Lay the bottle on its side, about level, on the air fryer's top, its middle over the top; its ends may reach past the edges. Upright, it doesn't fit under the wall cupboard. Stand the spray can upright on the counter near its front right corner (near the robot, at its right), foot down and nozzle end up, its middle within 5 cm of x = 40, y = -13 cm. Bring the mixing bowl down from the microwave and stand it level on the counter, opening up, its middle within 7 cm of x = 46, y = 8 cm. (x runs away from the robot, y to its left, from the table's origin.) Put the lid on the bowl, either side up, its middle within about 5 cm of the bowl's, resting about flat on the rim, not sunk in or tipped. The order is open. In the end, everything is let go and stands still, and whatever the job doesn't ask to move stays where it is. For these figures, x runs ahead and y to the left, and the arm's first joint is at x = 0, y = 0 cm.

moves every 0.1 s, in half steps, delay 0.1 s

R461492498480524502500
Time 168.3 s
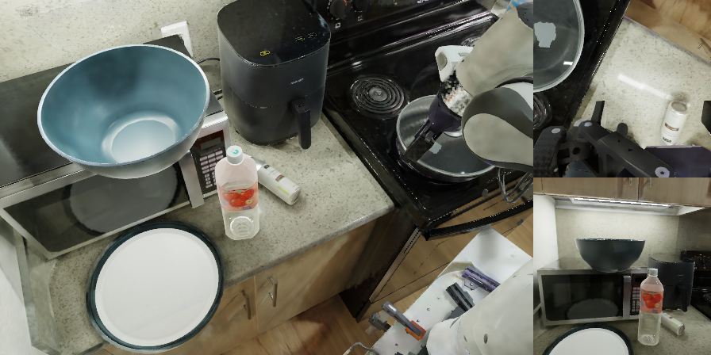C556 R576664383485597520441507420089e641588269

R420484493460548501500
R394478497450550498493
R399478501451552501493
R411476494453554503492
R408474491453552503500
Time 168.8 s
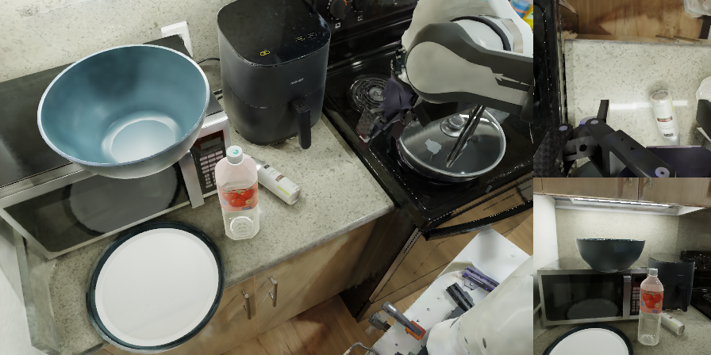C556 R554660382484598486410479461081e626577288

R401480495453552502494
R402482497453552502500
R405480494453552503493
R405478494453552503500
R404484496454552504494
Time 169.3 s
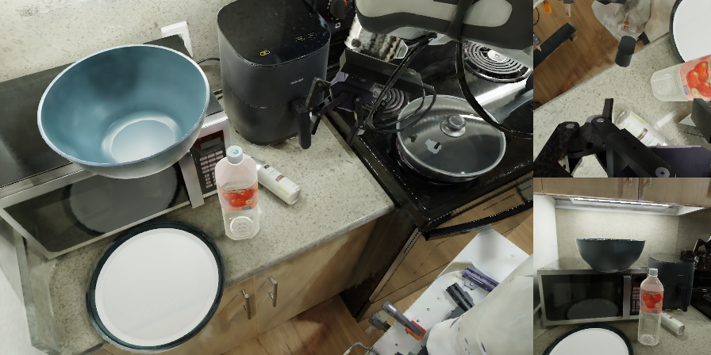C556 R526655380464582455407474526072e609574307

R403484495454552504500
R403484495453554502494
R404484498453554502500
R402486497454552504494
R401488495454554504500
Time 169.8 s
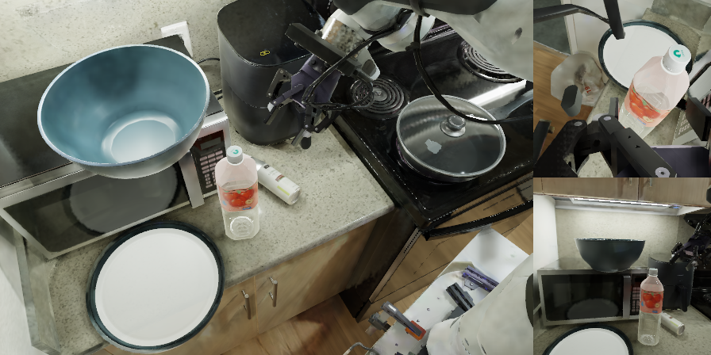C556 R503651379440561448431493572066e602575314

R444494497476530503500
R484498499496506501500
R506496502
R504498501
hold
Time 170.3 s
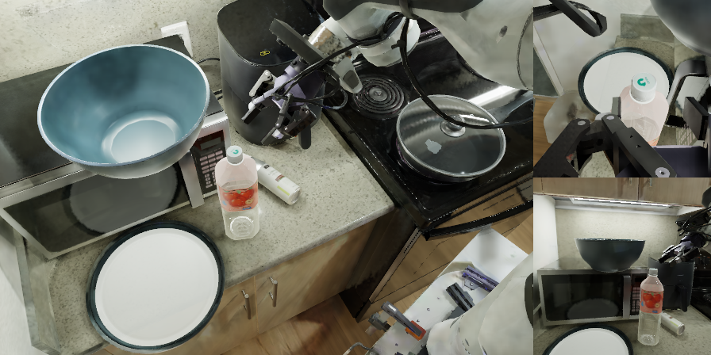C556 R496650378433555450441501581062e600575315

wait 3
R482516486500498500500
R463530471500494500500
R452538467502496501490
R458532474502500501490
R473520481499502502487
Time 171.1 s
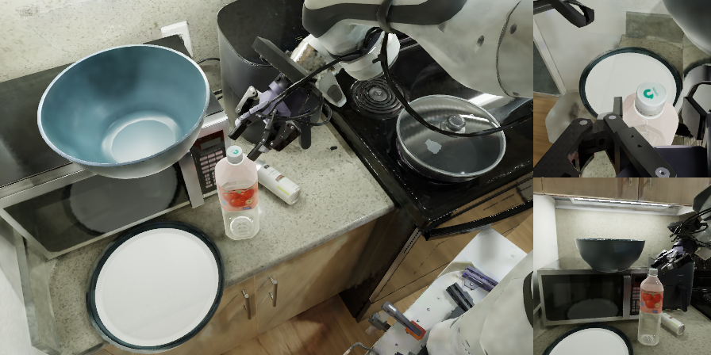C556 R488657372435556449438501579051e598576316

R478516484499500502495
R487508494499500502460
R496502501500500500460
R499496502502500501460
R501498503500500500466
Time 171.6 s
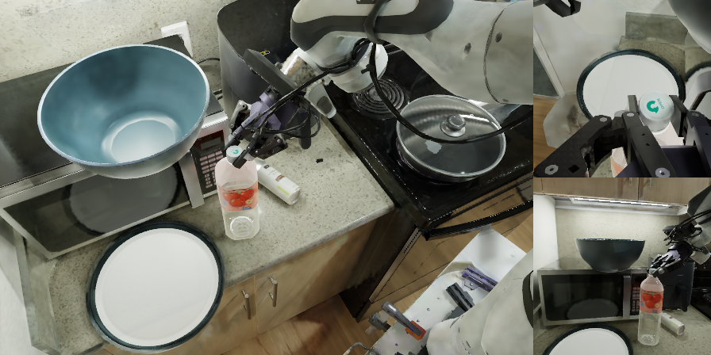C556 R485659370435556448438501579030e596576316

R500500500500502500470
R500498500500500500470
R500498500499500502470
hold
hold
hold
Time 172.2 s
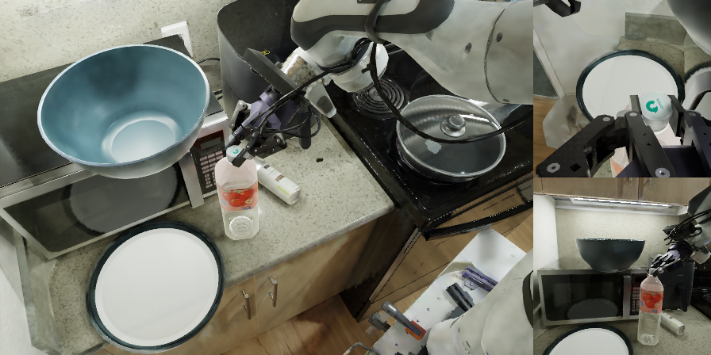C556 R485659370435555448438501579030e598576315

hold
R504466501506500494490
R510432503511500487490
R528414505526494473490
R547428505535486465490
R555438512542484457490
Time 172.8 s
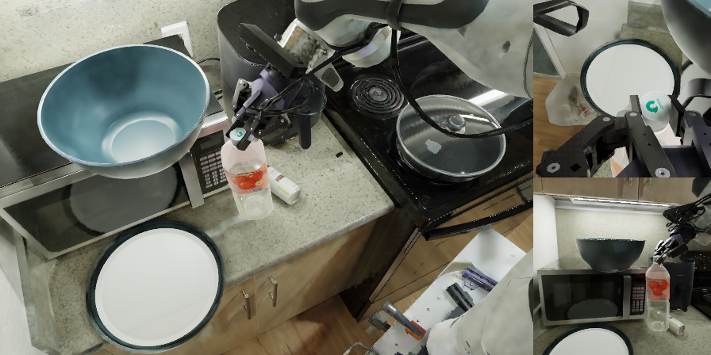C556 R492643372451577459433497574030e602574309

R557434512542484455490
R556434516544486455490
R555438518542486457490
R551452536542484457490
R550460548543482457490
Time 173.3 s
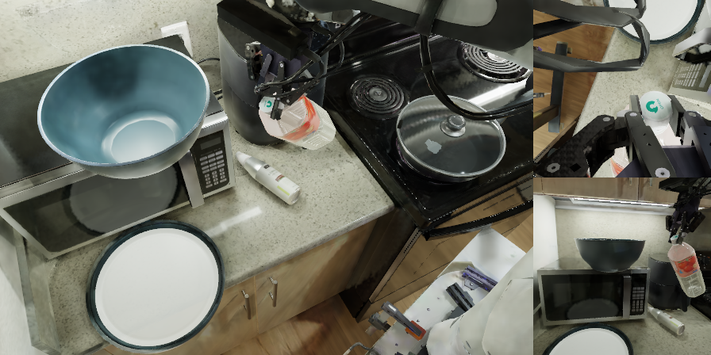C556 R507628376487598487422498563030e603574306

R540478572543480459490
R537490586543478459490
R533504605543476459490
R528514614542476461490
R516524619538472466490
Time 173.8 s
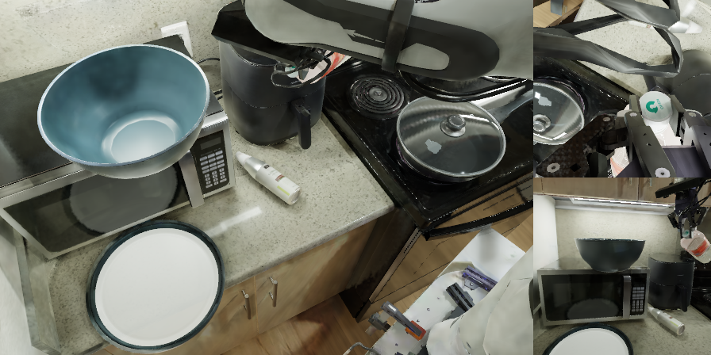C556 R517626403525592531410510543030e596575310

R510530619536468468490
R491538613528460471490
R476546606521454475490
R463554601513452479490
R458558596509450480490
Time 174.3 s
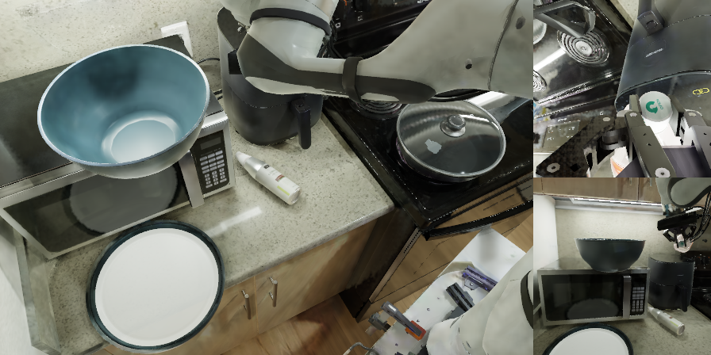C556 R514637429528577557404525513030e590577316

R468558559506468489490
R484556529503486497490
R494540504503494499490
R495528503
R497512503
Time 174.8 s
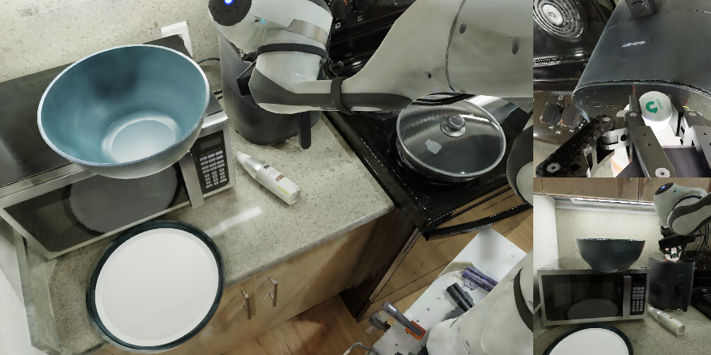C556 R509650437523574563405531498030e586579321

R497504501
R497504501
R497504501
R497504501
R497504501
R497504501
R497504501
R498502499500500500536
R498502499500500500536
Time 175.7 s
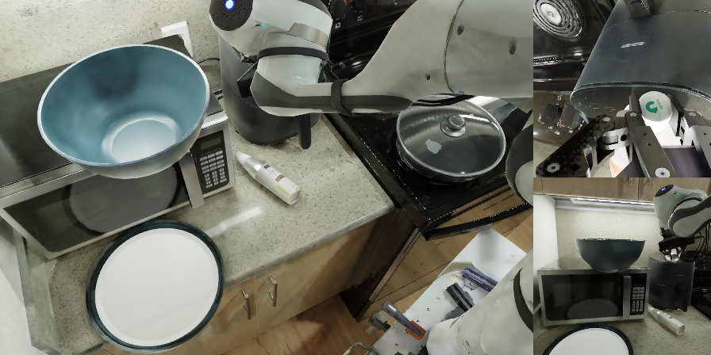C556 R509650437523574563405531498030e586580321

R498502499500500500536
R498496499500500500528
R500494500500500500519
R501498498500500500511
hold
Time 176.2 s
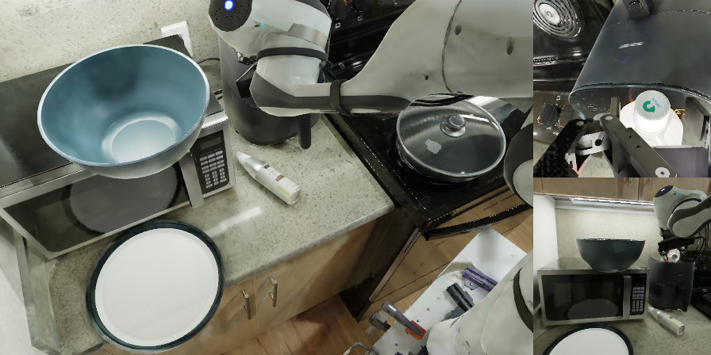C556 R509651438522574563405530498066e586579321

hold
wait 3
R493474477
R486450453
R489474437493492502500
R498520441488484504500
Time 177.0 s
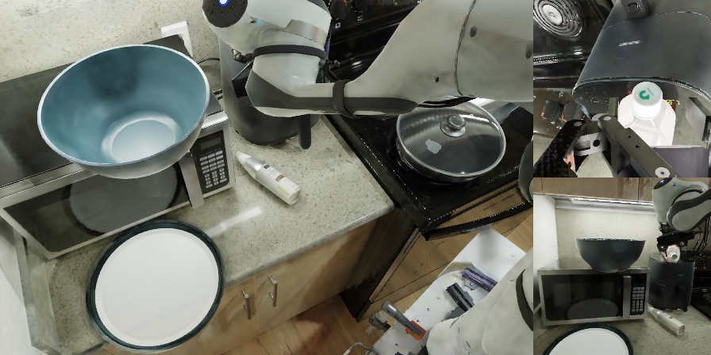C556 R506645427519576562405529493066e590578316

R512578451483476507500
R515596448480472510500
R517602442478470510500
R518600445480470508500
R519600443481470506500
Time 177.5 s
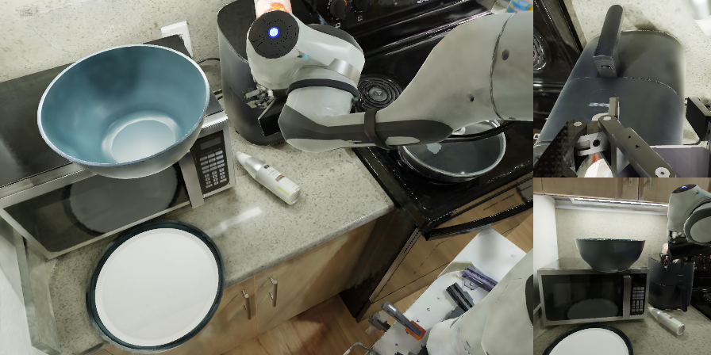C556 R510668414501586550408520467066e597575311

R519598443482470505500
R524594445484470499500
R525594443487470496500
R528594442487470494500
R527596444487468494500
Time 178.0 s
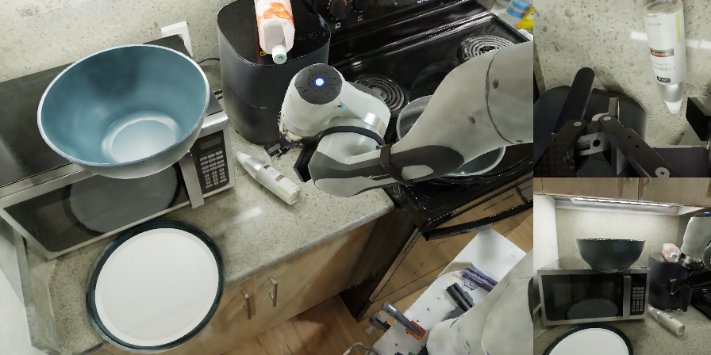C556 R516694398491593536421516440066e598575311

R528594446486470491500
R526594445489470490500
R512554468493482496500
R502514494
R499492508
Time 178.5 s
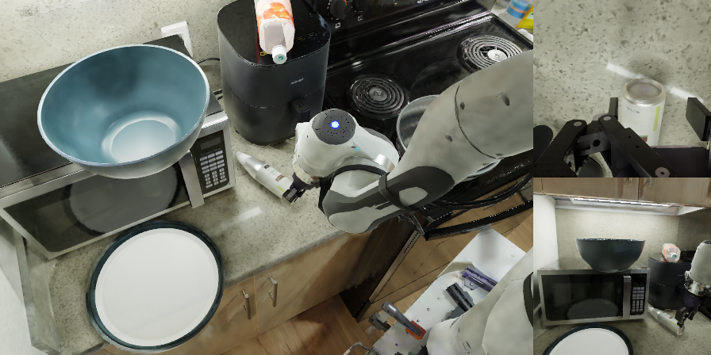C556 R522712388490596526435514425066e595576314

hold
hold
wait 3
R490524511
R483548520
R479562527
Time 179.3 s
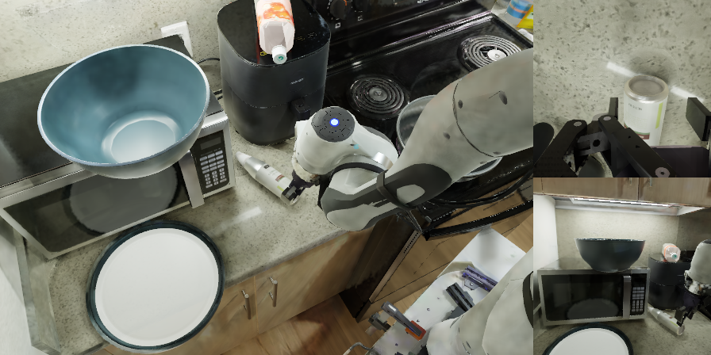C556 R520716389491596526435514425066e592577317

R482554528
R487534521
R491528514
R496514507500500500460
R499502504500500500460
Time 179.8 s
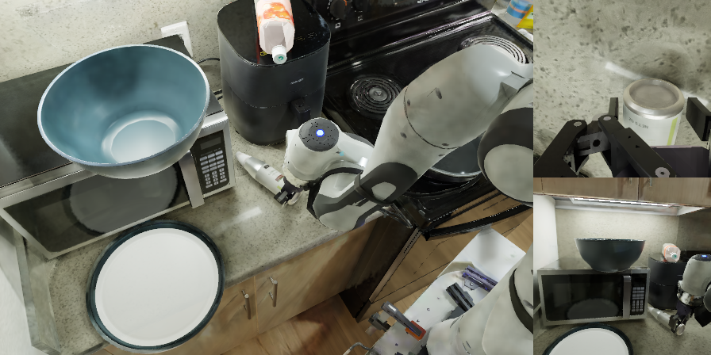C556 R517726394490596526435514425058e583582326

R499496502500500500460
R503498499500500500460
R503498499500500500460
R503498499500500500460
R523490482498500499460
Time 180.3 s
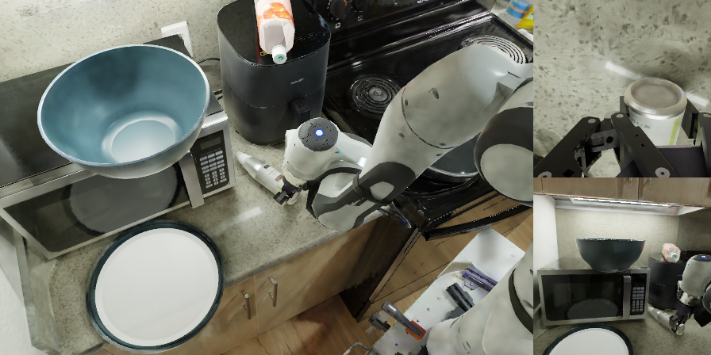C556 R517726394490596526435514425049e584581325

R543482466496500501490
R550476457492512504490
R539476464492522506490
R519482473489536507490
R509482478487548508490
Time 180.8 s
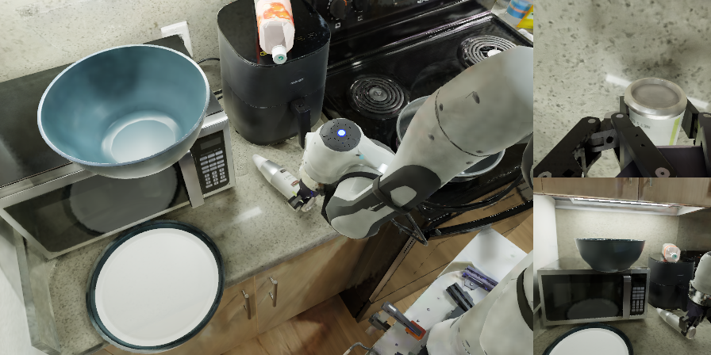C556 R527721385491598520420505440049e591578318

R475486469490546505490
R443488456494542504490
R423494452499542502490
R432498463500544500490
R460500487503552499490
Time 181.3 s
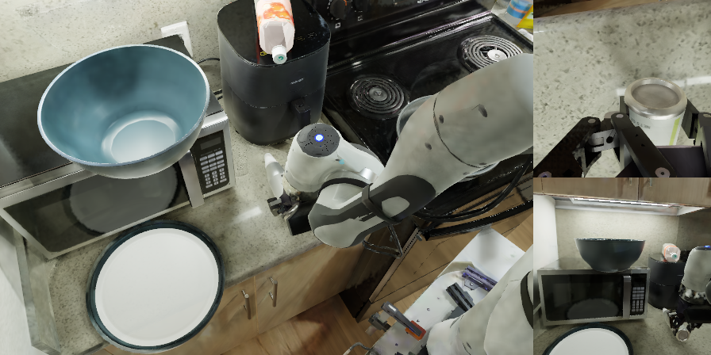C556 R515719375495598518403500474049e590577316

R481498500503558499490
R499498510505560497490
R496496507505560497490
R492498504505560497490
R494498506503558499490
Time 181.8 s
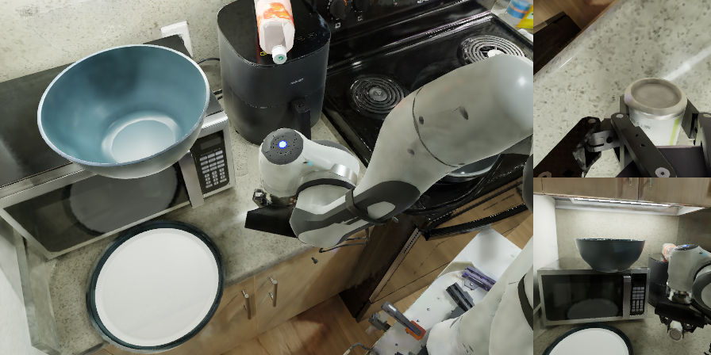C556 R513718375509598520407501536049e585579317

R495498509503558499490
R496500505503560499490
R495516503505540497490
R495534503503520499490
R499540504503510499490
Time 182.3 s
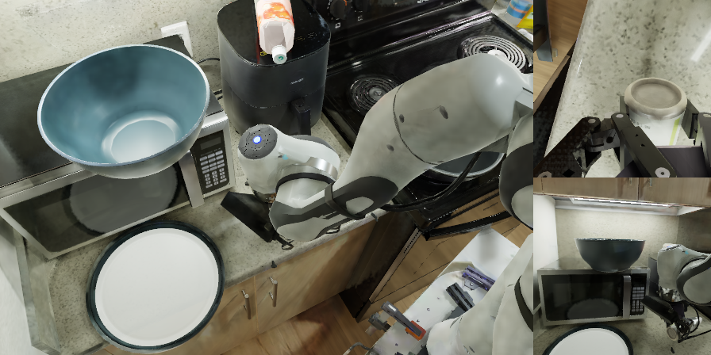C556 R513722376517597517426501567049e581581318

R498532506
R497512503
R497502503
R497500503
hold
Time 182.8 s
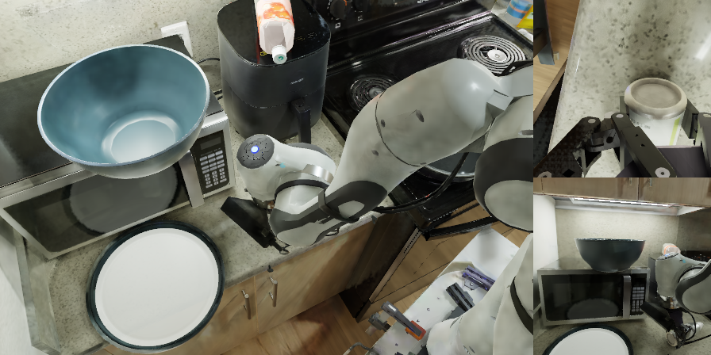C556 R513726376517597517427501568049e577583321

hold
hold
hold
hold
R500500500500500500525
R500500500500500500525
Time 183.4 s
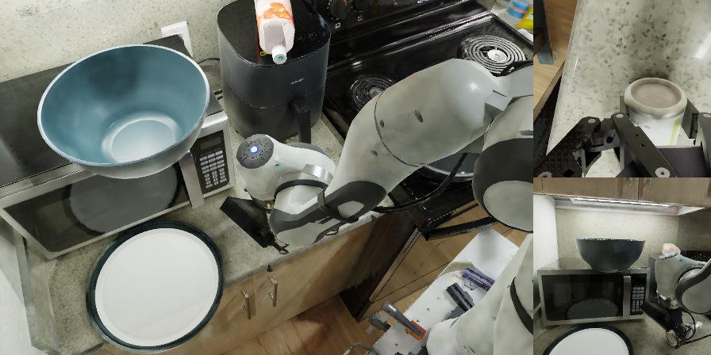C556 R513726376517597517427501568052e577583321

R500500500500500500525
R500500500500500500518
R500500500500500500510
hold
hold
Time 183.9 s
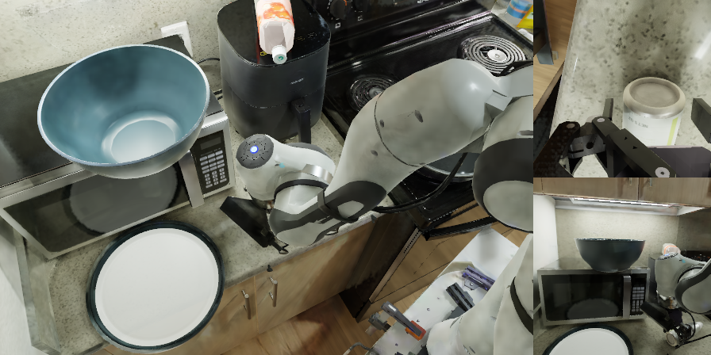C556 R513726376517597517427501568074e579582321

hold
R514492515482498517500
R528482530466498533500
R540478538458500539500
R521488513473498525500
R503494503470498526500
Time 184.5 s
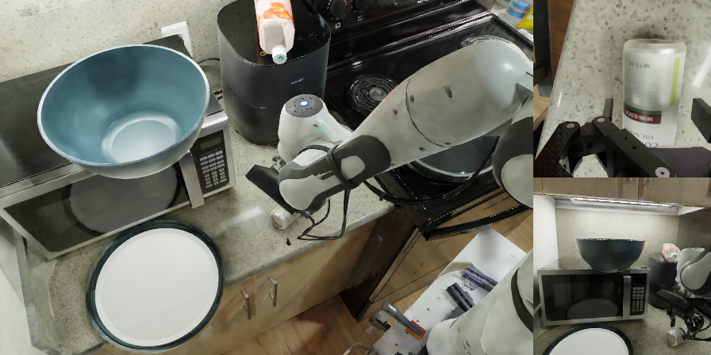C556 R519723383496600494426501568074e585581325

R512500514461500536500
R529500535452500545500
R519506532453498546495
R506508519454498544495
R503506516465500535492
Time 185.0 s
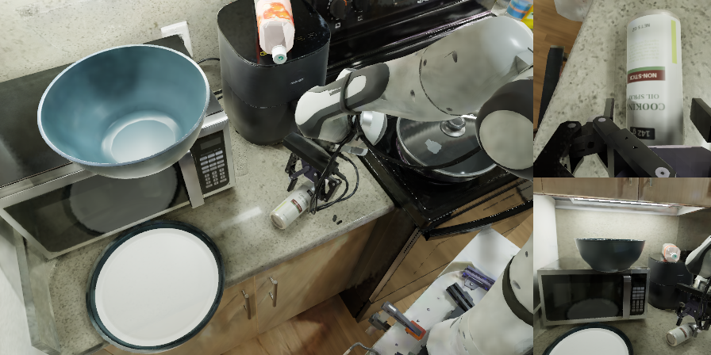C556 R524724387463583458426502568069e588585336

R507504517475500525495
R497498503490498511460
R492496499499498504460
R496496501502500501460
R501496498500500500460
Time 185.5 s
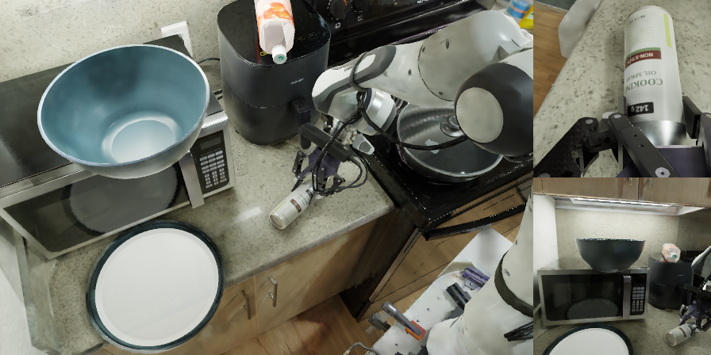C556 R525725390455573449426501567049e588591346

R501498498499500502460
R500498500499500502460
R500498500499500502460
hold
hold
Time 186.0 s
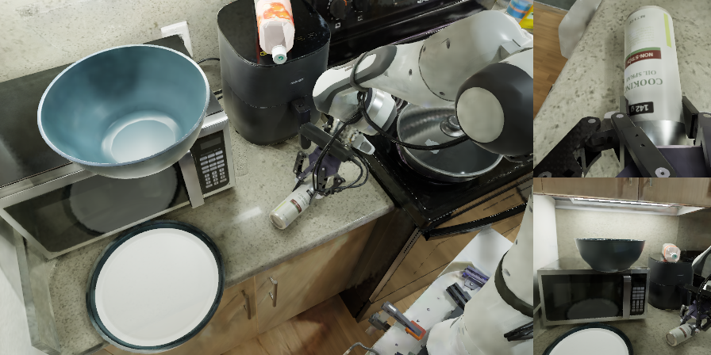C556 R525725390455573449426501567049e589589344

hold
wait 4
R504462501513502487490
R506426502525502476490
R527420500537500464490
R551450500541502459490
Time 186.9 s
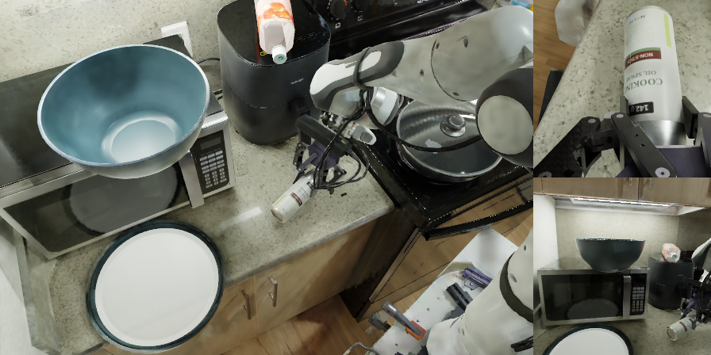C556 R528712391469588465426501568049e593582331

R575486514545504454490
R573482514545504452490
R572474513547506452490
R573474514547506452490
R577476517547504452490
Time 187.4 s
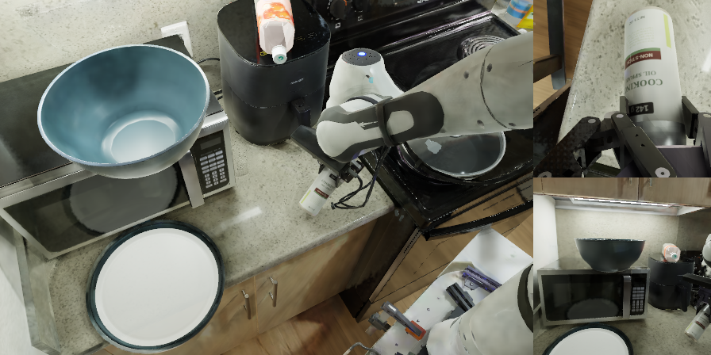C556 R546706394506600502430503571049e599575313

R572474517547504452490
R572472517549504453490
R570472517549504453490
R565478515545504458490
R556484514540502461490
